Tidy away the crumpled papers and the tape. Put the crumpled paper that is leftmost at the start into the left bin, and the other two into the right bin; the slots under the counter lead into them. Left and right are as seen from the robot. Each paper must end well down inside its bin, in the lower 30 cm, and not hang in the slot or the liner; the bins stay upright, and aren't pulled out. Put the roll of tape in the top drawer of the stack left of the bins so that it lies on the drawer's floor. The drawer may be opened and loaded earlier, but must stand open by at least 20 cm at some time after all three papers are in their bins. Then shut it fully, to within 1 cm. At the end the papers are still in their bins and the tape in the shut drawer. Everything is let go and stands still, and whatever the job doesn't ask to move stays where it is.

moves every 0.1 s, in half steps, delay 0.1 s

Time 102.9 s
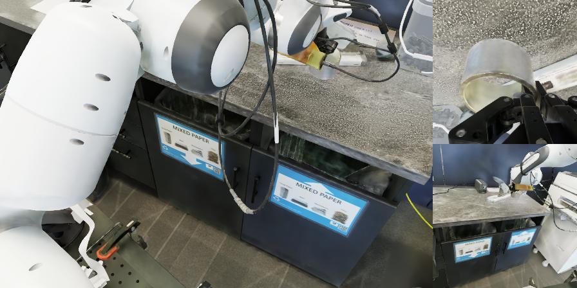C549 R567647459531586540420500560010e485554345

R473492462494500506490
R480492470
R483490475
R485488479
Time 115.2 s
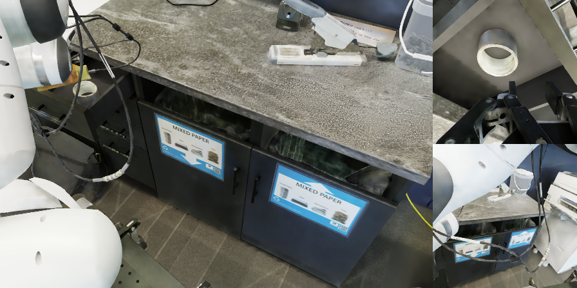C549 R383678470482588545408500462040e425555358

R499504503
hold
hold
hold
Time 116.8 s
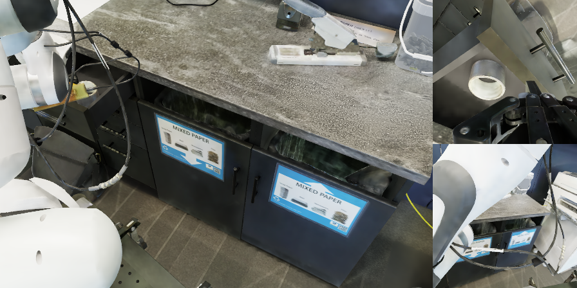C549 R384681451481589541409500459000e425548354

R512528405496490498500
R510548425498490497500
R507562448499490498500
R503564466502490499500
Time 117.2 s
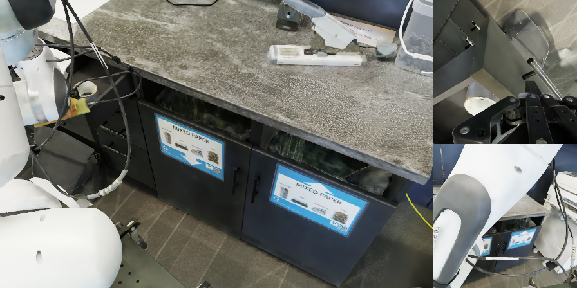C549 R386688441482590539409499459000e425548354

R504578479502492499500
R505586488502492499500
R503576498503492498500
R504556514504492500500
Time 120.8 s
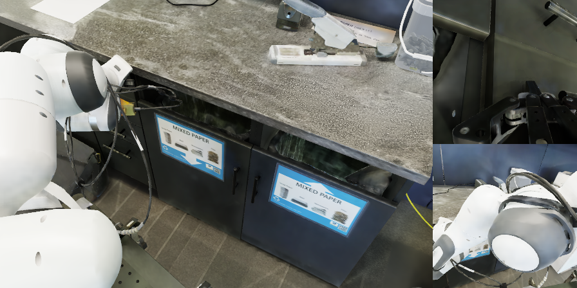C549 R416707496497567574400500497000e426598369

R515444443
R513432419
R507422397494500501540
R504414382491500501540
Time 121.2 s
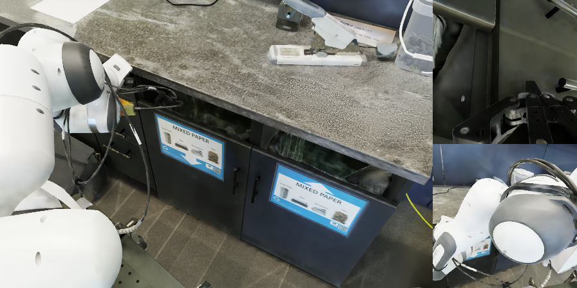C549 R418700492499564577400500498002e426590368

R505400372491498501540
R509390368489498502540
R512384366489498502540
R509412388489498502540
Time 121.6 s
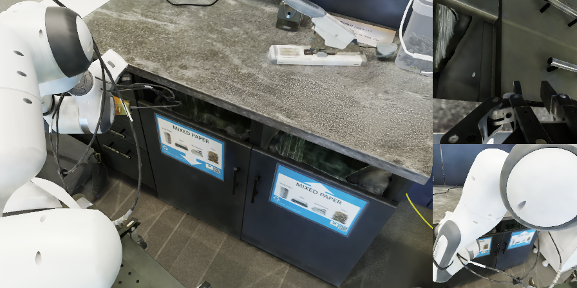C549 R419686481499564577400500499038e426574366

R508412387489496502540
R503440410491496501540
R500460428491496501531
R495478447493494500522
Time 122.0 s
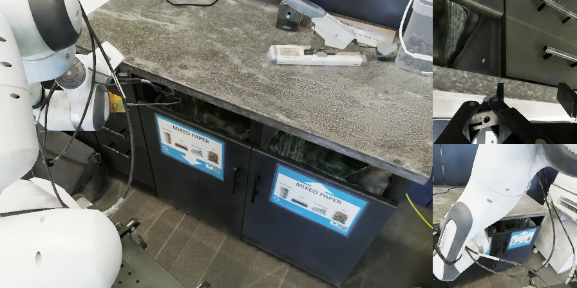C549 R421677472500565576400500500075e427561362

R493488460494494501513
R493494467496494500500
R492494470496494500500
R495492475497494499500
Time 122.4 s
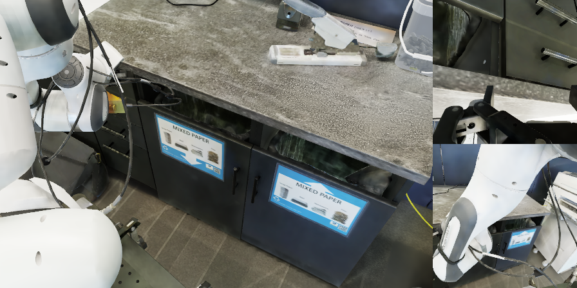C549 R421676469499566575400500499088e428557360

R500492484
R502494492
R503498498
hold
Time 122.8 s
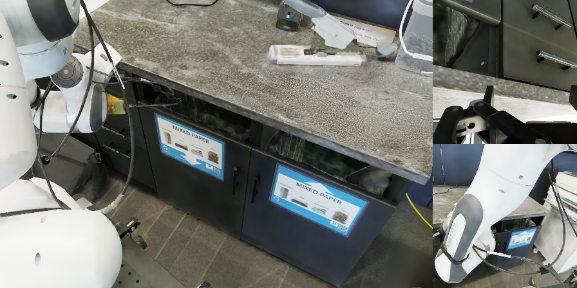C549 R421675466498567574400500497088e429555359

R499504503
R498504504
R498504504
R500502504
R500502504
R500502504
R500502504
R500502504
R500502504
R500502504
R500502504
R500502504
R500502504
R500502504
R500502504
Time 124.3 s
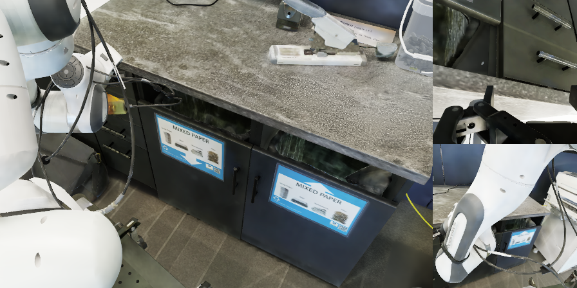C549 R420675466498567574400500497088e429555359

hold
hold
hold
hold
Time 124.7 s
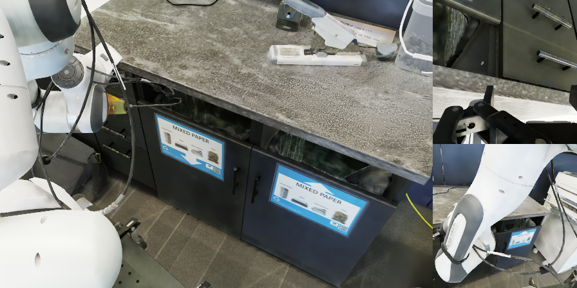C549 R420675467498567574400500497088e429556359

hold
hold
hold
hold
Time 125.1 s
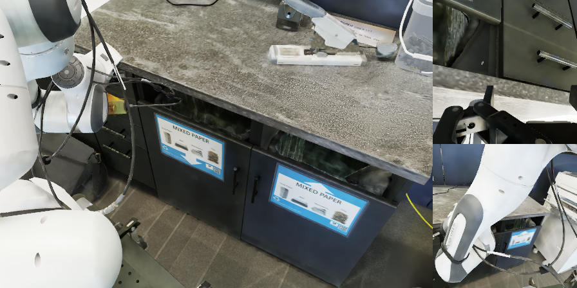C549 R421675467498567574400500497088e429556359

hold
hold
hold
hold
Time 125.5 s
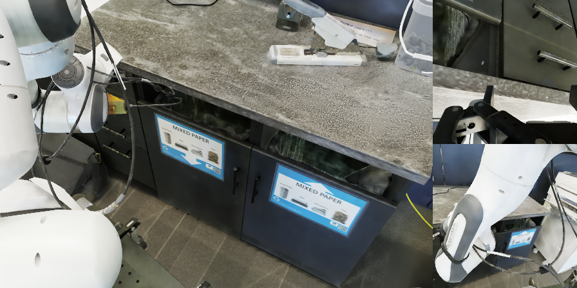C549 R421675467498567574400500497088e429556359

hold
hold
hold
hold
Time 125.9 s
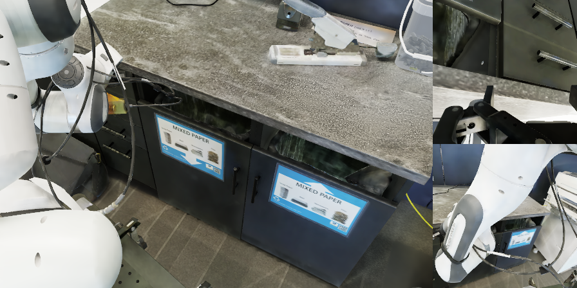C549 R420675467498567574400500497088e429556359

done
